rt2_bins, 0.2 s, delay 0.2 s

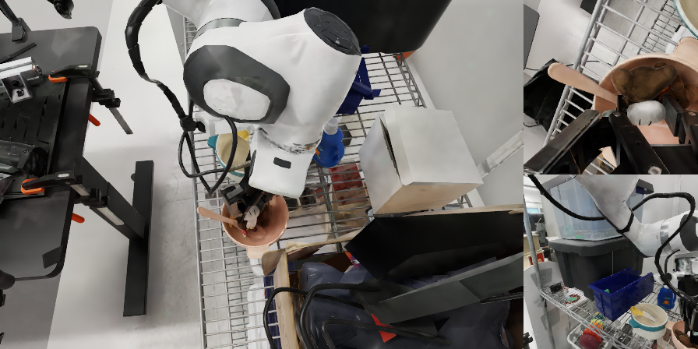R 677 -193 58, -29 -17 -94, 80 49 -34, 40. Camera 689 -403 611, 2 45 -89, 100 -6 0

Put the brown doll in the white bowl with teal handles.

0 128 128 154 128 127 128 254
